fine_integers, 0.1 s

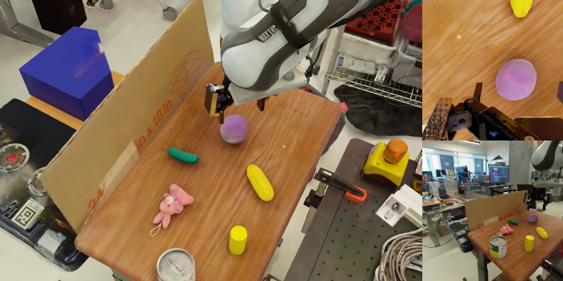R 560 -122 91, -1 -1 -100, 59 81 -1, 88. Camera 283 453 797, 32 -53 -78, -85 -52 0
56046,-12156,9055,-9716,-29859,192,8820

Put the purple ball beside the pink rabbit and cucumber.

57020,-12484,8214,-10520,-29577,10,8820
